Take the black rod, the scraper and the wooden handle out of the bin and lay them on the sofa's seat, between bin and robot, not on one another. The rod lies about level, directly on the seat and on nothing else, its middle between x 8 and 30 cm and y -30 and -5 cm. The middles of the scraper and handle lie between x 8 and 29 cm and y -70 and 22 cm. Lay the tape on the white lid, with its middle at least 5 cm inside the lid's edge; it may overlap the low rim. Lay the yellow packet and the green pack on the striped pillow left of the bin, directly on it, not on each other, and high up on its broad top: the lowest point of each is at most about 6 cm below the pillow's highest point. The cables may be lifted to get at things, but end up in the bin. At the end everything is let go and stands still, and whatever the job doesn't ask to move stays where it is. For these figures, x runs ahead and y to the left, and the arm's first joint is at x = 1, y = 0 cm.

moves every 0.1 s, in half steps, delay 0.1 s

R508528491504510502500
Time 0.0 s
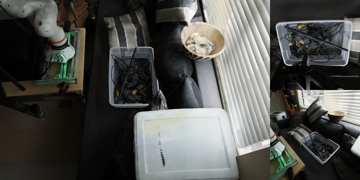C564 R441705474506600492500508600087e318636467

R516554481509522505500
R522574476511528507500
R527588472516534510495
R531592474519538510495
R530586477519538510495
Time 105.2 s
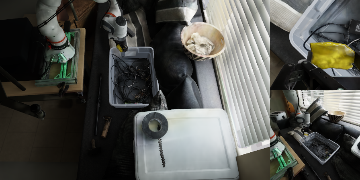C564 R470806498491598515570517430075e425642487

R553496581498486488490
R552500587498486488490
R552502590498484488490
R557504599500482487490
R554508580498486488490
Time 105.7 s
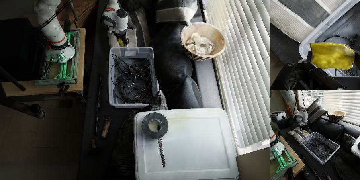C564 R472804511492599514576515437075e423642492

R554512583499486490490
R553514588498484488490
R557514599498482488490
R554514583499486490490
R553514588499486490490
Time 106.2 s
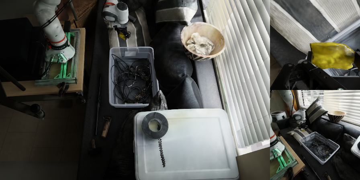C564 R474803527494599514583512445075e421643499

R553514591498484491490
R555514600498482491490
R552512587498486491490
R552514592499486490490
R550514597499484490490
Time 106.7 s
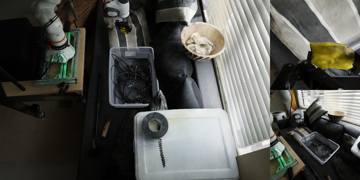C564 R477803541496599513588510453075e420646505

R552512605499482490490
R549512589501486492490
R550512594501484492490
R550512599498484491490
R552512608498482491490
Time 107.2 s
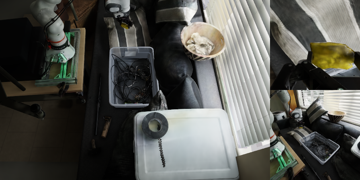C564 R479803554497599513592508462075e418649511

R547512594499486490490
R547512599499484490490
R547514602499482490490
R550512612499480490490
R547512596501484492490
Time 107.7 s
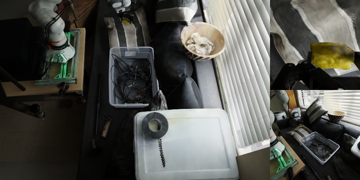C564 R481802568499599512595505471075e417653517

R547512602499484490490
R545512606499482490490
R545512616499480490490
R542512600499484490490
R542530600499484490490
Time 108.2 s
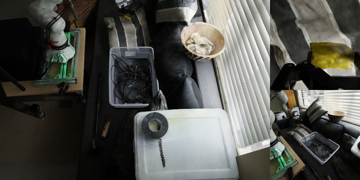C564 R483802581499599512598503479075e416658522

R541546599499484490490
R541556601499484490490
R538550586501488492490
R534556565501492492490
R530556548502494493490
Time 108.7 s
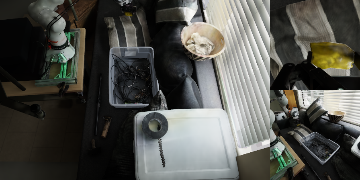C564 R486807595501599511599501487075e417668527

R528556536502496493490
R527550535502496493490
R527544535502496493490
R528538536504496492490
R528532536504496492490
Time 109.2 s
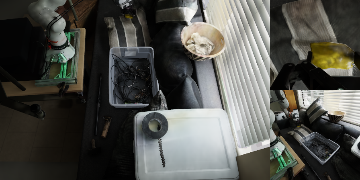C564 R486815595500599510599501488075e418675529

R527530535504496492490
R527530535505498493490
R525530533505498493490
R525526533505498493490
R525522533505498493490
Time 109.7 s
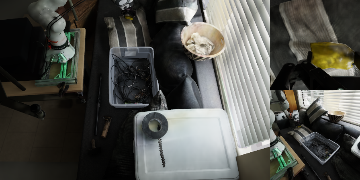C564 R486818596500600510599501489075e419678530

R525516533506498492490
R525512533506498492490
R524510532505498493490
R524510532505498493490
R523510530505498493490
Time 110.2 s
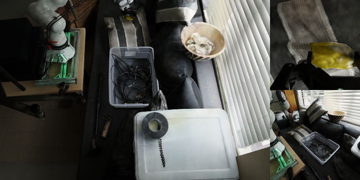C564 R487820596501600510599500489075e419680530

R520504527505498493490
R516498523503498495490
R509492516
R503490510
R498492501
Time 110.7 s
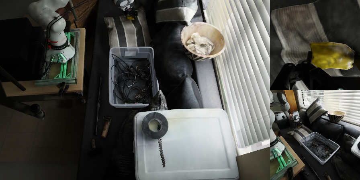C564 R490822600504599512599497489075e420684531

R495494497
R495498494
R495498494
R495498494
R495498494
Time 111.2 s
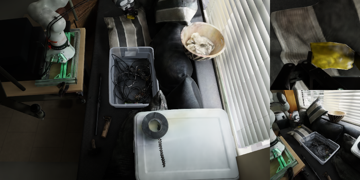C564 R490821601505599512599496490075e419684532

R493498495
R493498495
R495498494
R495498494
R496496495
R497496497
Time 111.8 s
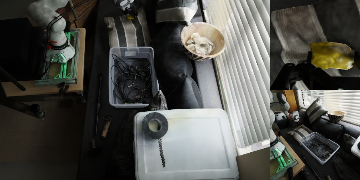C564 R490821600504599512599497489075e419684532

R499494498
R497494500
R497494500
R497496500
hold
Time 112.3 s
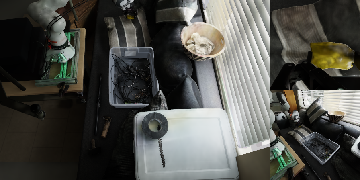C564 R489821600504599512599497490075e419684532

hold
hold
hold
hold
R501502502501500502514
R501502502501500502513
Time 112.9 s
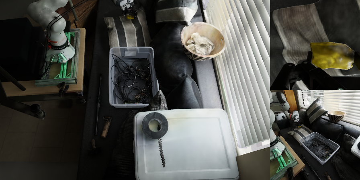C564 R489821600504599512599497490075e419683532

R501502502500500500513
R501502502500500500505
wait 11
R501462502
R501424502
R502398477
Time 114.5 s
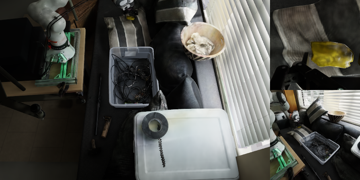C564 R489820600504599512599497490087e419682531

R499382446497500503500
R494412409495500504500
R486446384493498504500
R483478374493498504500
R483494399494498502500
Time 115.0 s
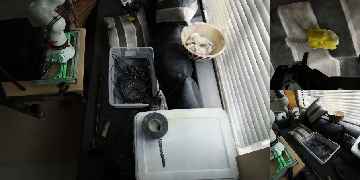C564 R491805592503599511599499490087e418670527

R487498407496498501500
R488498411496498501500
R490496404
R491492421
R493490417500498500500
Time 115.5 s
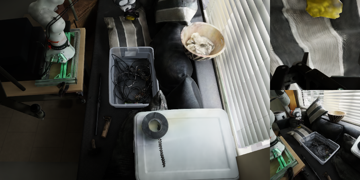C564 R490807577500600507600501491087e420664523

R490490414498498501500
R491490406
R489490425
R491490421501500502500
R489490418501500502500
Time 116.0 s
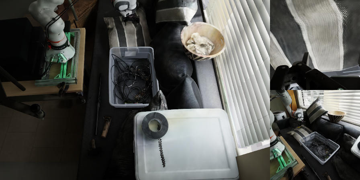C564 R491809560499600504600502492087e422660518

R488492411501498502500
R488490429
R488490427500500500500
R488490424
R488492414500500500500
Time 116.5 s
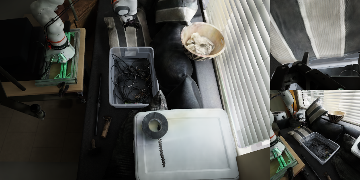C564 R491810547497600503600504492087e424658513

R489490428
R491490424500498500500
R493488420500498500500
R492490410
R492488426500498500500
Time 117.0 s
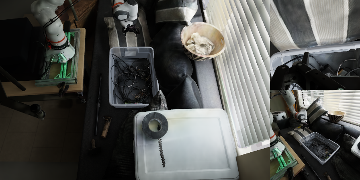C564 R491811531495600501600505493087e427656508

R491488421
R493488420497498500500
R492490410
R494490427
R494490421499498498500
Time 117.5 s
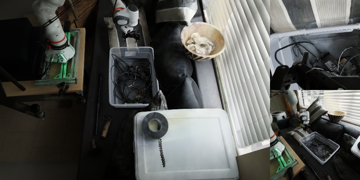C564 R491812517493600499599507493087e429655503

R495490416497498500500
R495490405
R495488423
R494488419496498498500
R495488416
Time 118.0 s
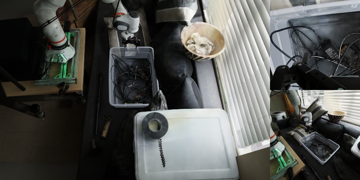C564 R491814502491600498599509493087e432654497

R494490406494496500500
R494488424496496498500
R494490419496496498500
R495490416494496500500
R495492405494494500500
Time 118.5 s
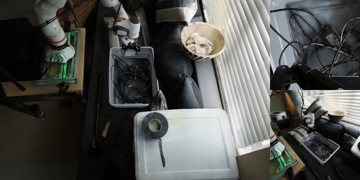C564 R491815488489599496599510493087e434654492

R497492422494496500500
R494494419496496501500
R495498416496496501500
R494500406496494501500
R494500421496494501500
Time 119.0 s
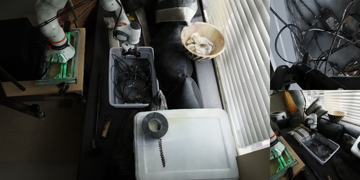C564 R491814475489599494599511493087e436654488

R495504416496496501500
R495506413494496502500
R494508403493496504500
R497508422494496502500
R500510419494494502500
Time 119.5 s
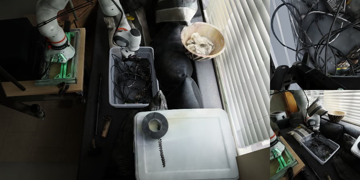C564 R490815458487599492599512494087e438655481

R503510417494494502500
R507512403494494502500
R508512420494496502500
R510512416494496502500
R510514413494496502500
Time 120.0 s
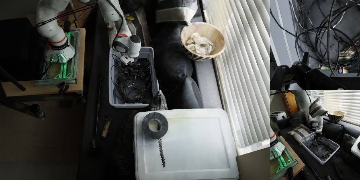C564 R489815445486599490599513494087e439656476

R510514403493494504500
R508512420494494502500
R507512415494494502500
R508514413493496504500
R509514401493496504500
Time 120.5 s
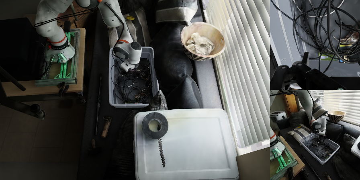C564 R489817430485598488599514495087e442659470

R510512419493496504500
R509522417494494505500
R506530414494494505500
R504536405494494505500
R504532421493494504500
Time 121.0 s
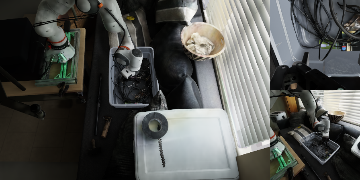C564 R489819416483598486599516495087e444663465

R502548428494496502500
R500562435494496502500
R500576435496494501500
R503566448496494501500
R504576458496494498500
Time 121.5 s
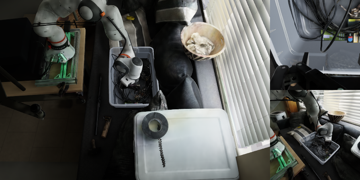C564 R487827404481597484598519495087e447671459

R504586468
R502592475
R503580479
R503574479
R507564481
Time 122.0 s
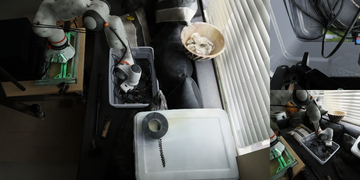C564 R485840400480596483598519495087e450683455

R507556484
R508550485
R508544488
R509538489
R509534489
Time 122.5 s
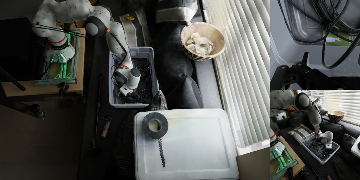C564 R483848398480596483598520495087e450690453

R511530491
R508530491
R508530491
R508526494
R509520492
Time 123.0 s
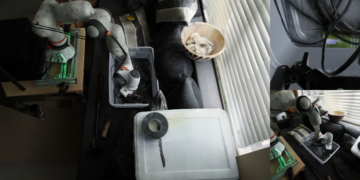C564 R483852397480596482598520496087e451694452

R510514494
R510512494
R510510497
R507510496
R506510498
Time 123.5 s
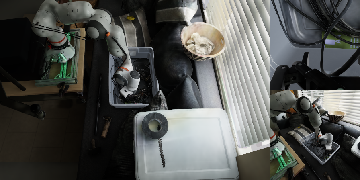C564 R484853397481597482598519496087e451695451

R503508497
R503504497
hold
hold
hold
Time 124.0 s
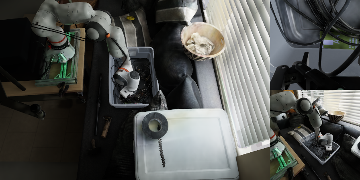C564 R484855396482597482598517497087e450696451

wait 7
R496514498
R495532497501498502500
R493542495
R494550492
R508542494
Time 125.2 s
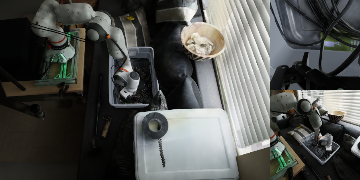C564 R484857396482597482598518498087e450698450

R523530493
R533518496
R536512499
R527510501
R517512501
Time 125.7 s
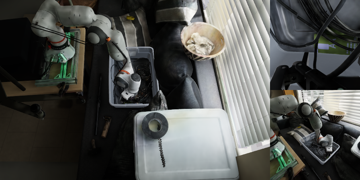C564 R487860396482597482598518499087e450703449

R507518502
R503524503
R497526503
R495524504
R491520505
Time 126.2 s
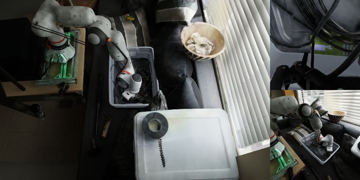C564 R488862396482597483598518499087e450705449

R487516506
R487512506
R490508506
R491506505
R491506505
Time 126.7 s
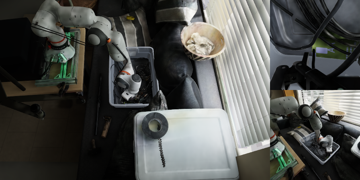C564 R487863396482597483598518499087e450706449

R493506504
R493506504
R493504504
R493502504
R494500502
R497498503
hold
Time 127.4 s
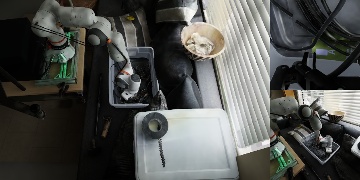C564 R486864396482597482598518498087e450706449

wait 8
R498502501500500497500
R497508503500500494500
R497510503499500490500
R497514503501500489500
R498512501501498486500
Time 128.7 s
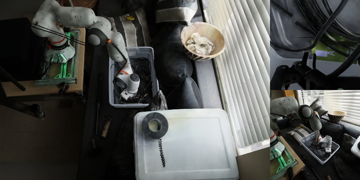C564 R486865397485597481599515499087e450706449

R500512500503498485500
R503512497504498486500
R505510496504496486500
R503508495505496491500
R502506496503496495500
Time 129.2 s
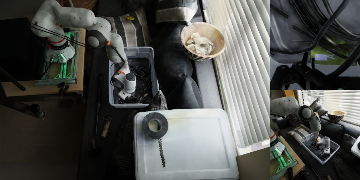C564 R486866397493598481600507498087e449707447

R500504497503496497500
R500504497
R500504497
R500504497
R500504497
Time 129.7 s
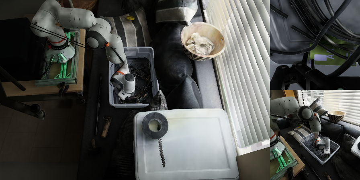C564 R486867397495598481600505499087e449707446

hold
hold
hold
hold
hold
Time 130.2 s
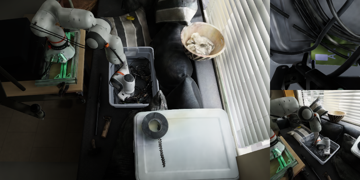C564 R486867397495598482600505500087e449707445

hold
R503500497500500500473
R503500497500500500473
R503500497500500500474
R502502499500500500481
R502502499500500500481
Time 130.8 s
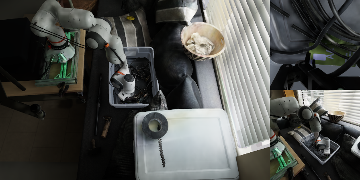C564 R486867397495598482600505500080e448706444

R500502500500500500481
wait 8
R501472504513500503490
R503442510524500503490
R506400510528500502490
R509360508525500502490
R508324506517500501490
R496350514510500502490
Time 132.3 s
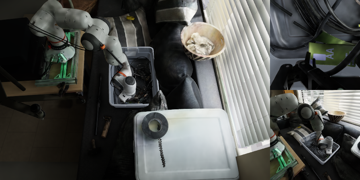C564 R489859396495600493600505500080e446699438

R485344523505498503490
R476342528
R474330525501496504490
R473364520500498506490
R469356531500498506490
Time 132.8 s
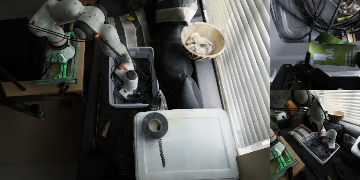C564 R492834397497600497600503500080e443677438

R465352542498498507490
R462370563497496505490
R460386580497498505490
R458404593495500504490
R458430574494502505490
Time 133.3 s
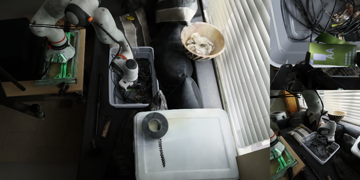C564 R493815406497600498600503502080e438659445

R458448574493502504490
R459462576494504502490
R463468583493504501490
R466472568493504501490
R470470573493504498490
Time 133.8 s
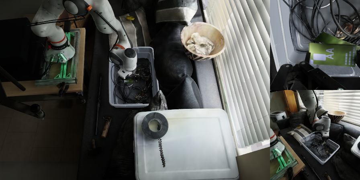C564 R489810421495600498600505503080e436652454

R469470575493504498490
R469470584493504498490
R470470570495504497490
R471470574495504497490
R471468577495504497490
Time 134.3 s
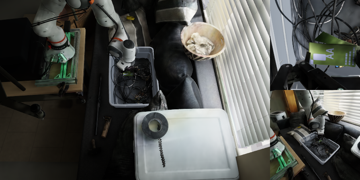C564 R487810436495600496600505505080e435649462

R470470585495506497490
R474470572495506497490
R474470574495506497490
R472470576496504495490
R472470581496504495490
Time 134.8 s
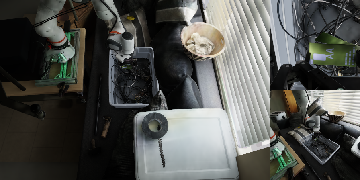C564 R485810450496600495600505505080e434648469

R473470567496506495490
R472470573496506495490
R475470576496506495490
R473470583496506495490
R476470567496506495490
